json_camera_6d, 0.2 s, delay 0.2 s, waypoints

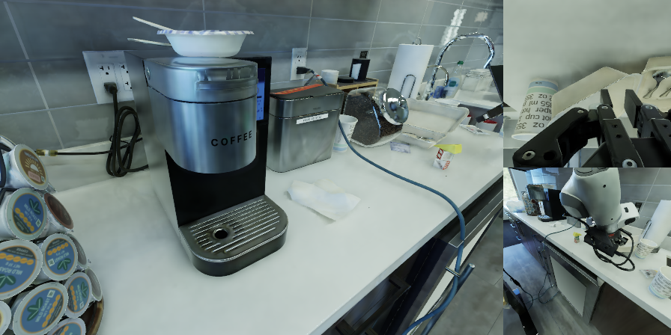R 826 -176 868, -35 34 87, -87 23 -44, 21. Camera 367, 1 -87 -49
{"arm": {"position": [0.826, -0.176, 0.868], "rotation": [0.350, 0.912, -0.211, -0.868, 0.232, -0.438], "gripper": 0.021}}

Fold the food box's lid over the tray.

{"arm": {"position": [0.846, -0.186, 0.880], "rotation": [0.327, 0.932, -0.153, -0.864, 0.230, -0.448], "gripper": 0.021}}
